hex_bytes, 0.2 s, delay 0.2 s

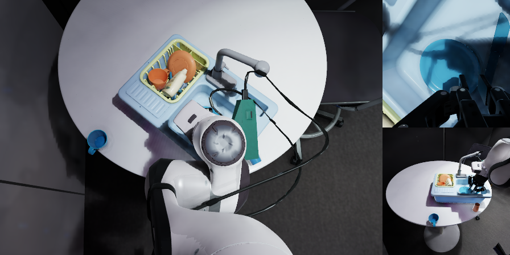R 39 740 211, -2 95 32, 6 32 -94, 21. Camera 821, 0 96 29, 100 0 0

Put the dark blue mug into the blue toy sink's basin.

800800800800800800C5F
